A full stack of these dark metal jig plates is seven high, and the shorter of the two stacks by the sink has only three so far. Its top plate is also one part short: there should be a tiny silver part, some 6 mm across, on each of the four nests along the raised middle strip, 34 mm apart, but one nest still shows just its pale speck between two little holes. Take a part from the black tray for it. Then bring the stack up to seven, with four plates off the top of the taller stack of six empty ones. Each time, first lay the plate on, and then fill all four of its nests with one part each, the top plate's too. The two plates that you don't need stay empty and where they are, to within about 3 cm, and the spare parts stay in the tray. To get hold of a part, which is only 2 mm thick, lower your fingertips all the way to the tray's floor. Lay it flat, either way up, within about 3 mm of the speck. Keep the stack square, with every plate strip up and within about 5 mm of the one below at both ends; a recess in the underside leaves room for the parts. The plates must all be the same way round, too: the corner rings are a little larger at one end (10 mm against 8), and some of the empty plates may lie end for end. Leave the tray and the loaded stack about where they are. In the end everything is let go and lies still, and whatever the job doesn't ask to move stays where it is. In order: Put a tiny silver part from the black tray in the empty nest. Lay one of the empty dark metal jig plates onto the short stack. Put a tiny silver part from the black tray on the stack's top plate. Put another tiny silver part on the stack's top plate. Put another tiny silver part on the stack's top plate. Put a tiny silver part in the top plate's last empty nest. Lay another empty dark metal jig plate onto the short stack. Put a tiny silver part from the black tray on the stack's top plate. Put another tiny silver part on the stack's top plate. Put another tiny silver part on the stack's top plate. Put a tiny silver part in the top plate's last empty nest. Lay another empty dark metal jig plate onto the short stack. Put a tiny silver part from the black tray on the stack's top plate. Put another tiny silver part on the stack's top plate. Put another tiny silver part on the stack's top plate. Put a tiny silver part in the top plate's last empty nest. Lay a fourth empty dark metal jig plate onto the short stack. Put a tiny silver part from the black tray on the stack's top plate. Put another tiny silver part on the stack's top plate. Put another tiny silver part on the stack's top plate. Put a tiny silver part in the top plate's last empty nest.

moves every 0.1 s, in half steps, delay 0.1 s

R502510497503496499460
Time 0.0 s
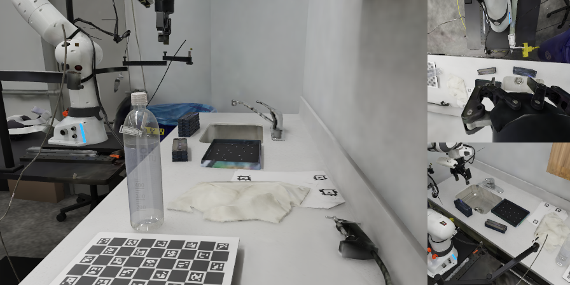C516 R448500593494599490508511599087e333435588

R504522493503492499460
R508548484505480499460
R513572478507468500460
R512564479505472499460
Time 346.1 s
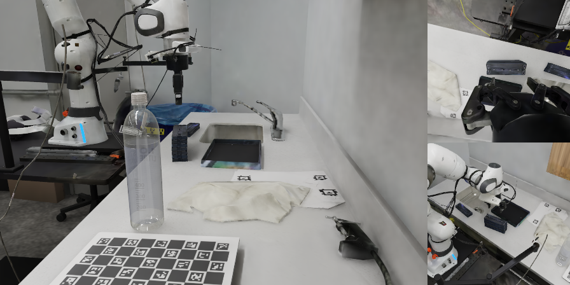C516 R466550547500600501493499600088e367425576

hold
hold
hold
hold
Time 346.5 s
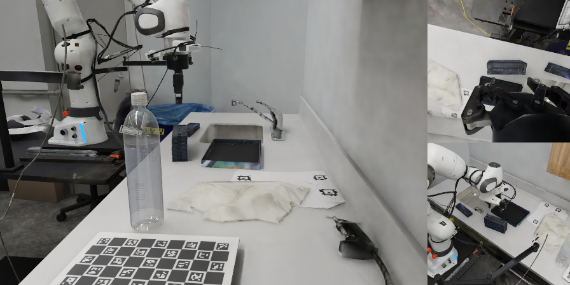C516 R466550546500600500493500600088e367425576

hold
hold
hold
hold
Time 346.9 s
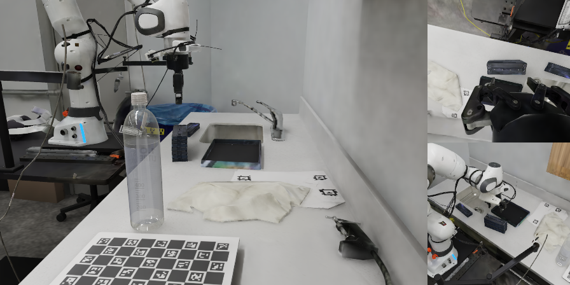C516 R466550546500600500494500600088e367425576

hold
hold
hold
hold
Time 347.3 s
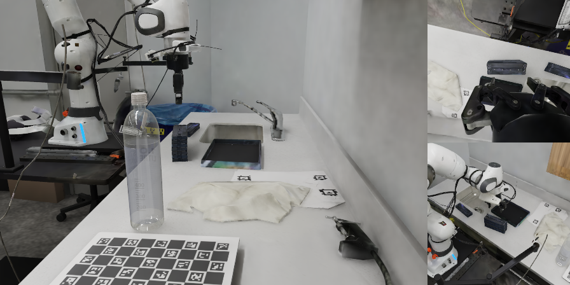C516 R466550546500600500494500600088e367425576

hold
hold
hold
hold
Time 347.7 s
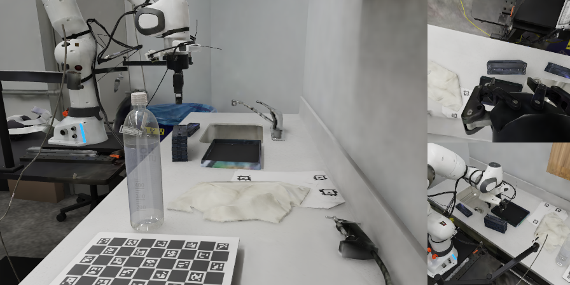C516 R466550546500600500494500600088e367425576

done
